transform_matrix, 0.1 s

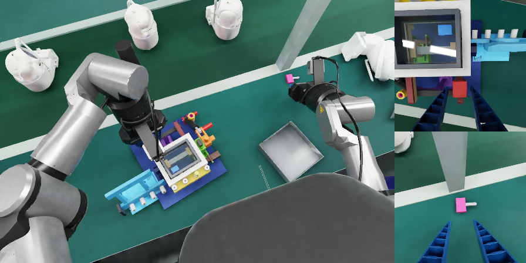R 466 -459 49, 68 -14 -72, -20 -98 0, 37. L 399 73 147, -26 -7 -96, -22 98 -1, 38. Camera 144 23 878, 31 -11 -94, -33 -95 0
right matrix: 0.706 -0.202 0.679 0.466 -0.143 -0.979 -0.143 -0.459 0.694 0.003 -0.720 0.049; gripper: 0.037
left matrix: -0.939 -0.220 -0.265 0.399 -0.210 0.975 -0.066 0.073 0.273 -0.007 -0.962 0.147; gripper: 0.038

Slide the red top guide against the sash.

right matrix: 0.706 -0.203 0.679 0.466 -0.145 -0.979 -0.143 -0.459 0.694 0.003 -0.720 0.049; gripper: 0.038
left matrix: -0.940 -0.220 -0.262 0.398 -0.211 0.975 -0.064 0.073 0.270 -0.005 -0.963 0.143; gripper: 0.037
